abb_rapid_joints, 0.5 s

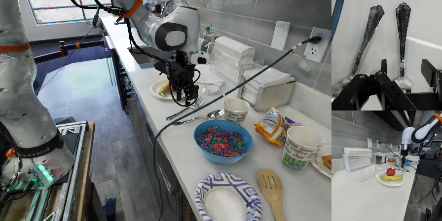R joints 8 11 5 -131 -2 140 -8, 504 123 57, -4 -2 -100, -38 92 -1, 53. Camera 296 -535 472, 16 82 -55, 97 -22 -4
MoveAbsJ [8.5,10.9,5.3,-130.8,-1.7,139.9,-7.8], vmax, fine, tool0;
g_MoveTo 53.3;

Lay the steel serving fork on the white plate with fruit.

MoveAbsJ [9.0,17.5,5.3,-129.9,-2.8,148.2,-7.5], vmax, fine, tool0;
g_MoveTo 33.5;
